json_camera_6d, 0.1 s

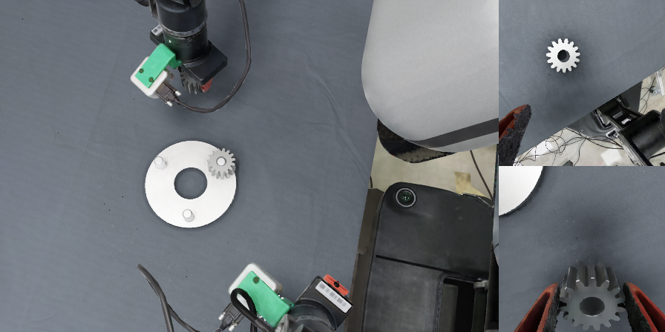R -81 -139 854, -2 36 93, -72 -66 23, 42. L 64 179 684, 5 2 100, 64 -77 -1, 90. Camera 831, 0 -32 -95
{"right": {"position": [-0.081, -0.139, 0.854], "rotation": [-0.696, 0.664, -0.274, -0.717, -0.656, 0.234], "gripper": 0.042}, "left": {"position": [0.064, 0.179, 0.684], "rotation": [-0.767, -0.640, 0.051, 0.640, -0.768, -0.015], "gripper": 0.090}}

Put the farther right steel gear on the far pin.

{"right": {"position": [-0.082, -0.142, 0.851], "rotation": [-0.693, 0.667, -0.272, -0.720, -0.654, 0.231], "gripper": 0.030}, "left": {"position": [0.064, 0.179, 0.684], "rotation": [-0.767, -0.640, 0.051, 0.640, -0.768, -0.015], "gripper": 0.090}}
